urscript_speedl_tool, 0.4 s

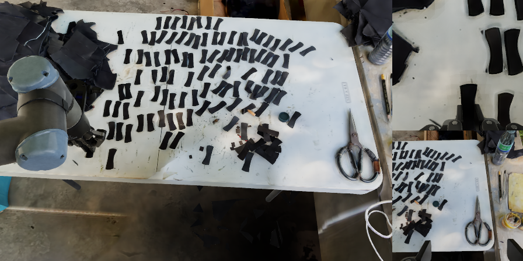R 373 340 210, 3 87 49, 100 0 -6, 88. L -287 717 296, 0 100 -3, 100 0 -5, 17. Camera 753, 0 90 44, 100 0 0

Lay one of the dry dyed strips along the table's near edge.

speedl(in_tool([0.000, 0.000, 0.000, 0.00, 0.00, 0.00]), a=5) # right
rq_move(0) # right
speedl(in_tool([0.000, -0.002, 0.000, 0.00, 0.00, 0.00]), a=5) # left
rq_move(255) # left
